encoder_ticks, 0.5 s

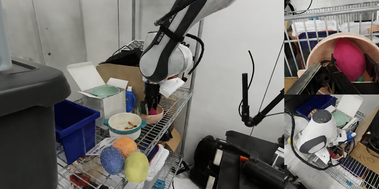R joints -10 49 -7 -99 0 154 -14, 651 -196 33, 7 -10 -99, 2 99 -10, 50. Camera 347 328 365, 52 -77 -37, -82 -57 3
1939,2604,1970,917,2053,3801,1890,50

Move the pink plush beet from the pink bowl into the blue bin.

1934,2486,1983,870,2048,3738,1834,10
